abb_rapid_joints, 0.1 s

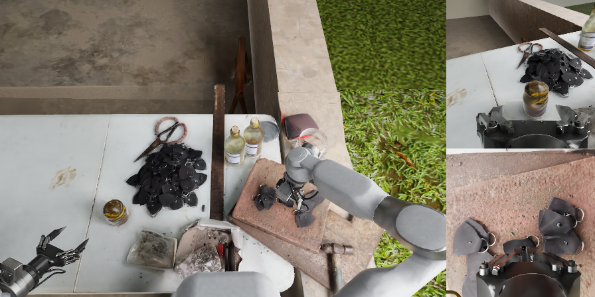R joints -110 -46 64 102 16 14 -60, 444 -247 72, 1 0 -100, 59 81 1, 7. L joints 136 -50 -111 -124 -56 32 48, 302 437 181, 75 -32 -57, -39 -92 -1, 88. Camera 53 -35 1181, 48 1 -88, -1 -100 -1
T_ROB_R: MoveAbsJ [-110.5,-45.8,64.0,102.3,16.3,14.2,-59.9], vmax, fine, tool0;
T_ROB_R: g_MoveTo 7.2;
T_ROB_L: MoveAbsJ [135.6,-50.1,-110.9,-123.8,-55.7,32.3,48.1], vmax, fine, tool0;
T_ROB_L: g_MoveTo 87.8;

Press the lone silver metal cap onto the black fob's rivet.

T_ROB_R: MoveAbsJ [-109.4,-45.7,64.2,102.3,17.4,14.8,-61.3], vmax, fine, tool0;
T_ROB_R: g_MoveTo 3.9;
